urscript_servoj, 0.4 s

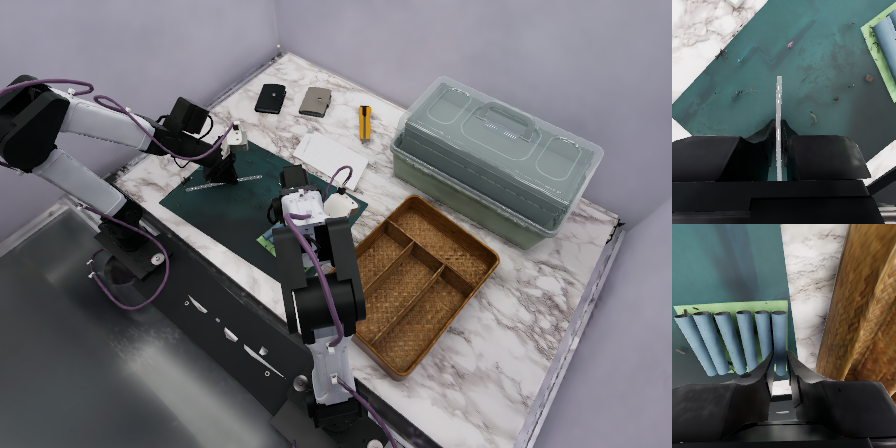R joints 50 105 65 -39 17 54, 234 -55 30, 32 -5 -94, -10 -100 2, 17. L joints 0 79 26 0 27 30, 278 253 27, 54 -44 -72, -63 -78 1, 6. Camera -58 -349 831, 41 32 -85, 62 -79 0
servoj([0.8701, 1.8409, 1.1345, -0.6801, 0.2974, 0.9386]) # right
rq_move(202) # right
servoj([0.0040, 1.3741, 0.4477, -0.0014, 0.4727, 0.5285]) # left
rq_move(236) # left

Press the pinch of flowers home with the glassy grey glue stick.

servoj([0.8710, 1.7884, 1.1999, -0.7992, 0.2962, 0.9408]) # right
rq_move(164) # right
servoj([0.0068, 1.3141, 0.4949, -0.1124, 0.4747, 0.5312]) # left
rq_move(174) # left
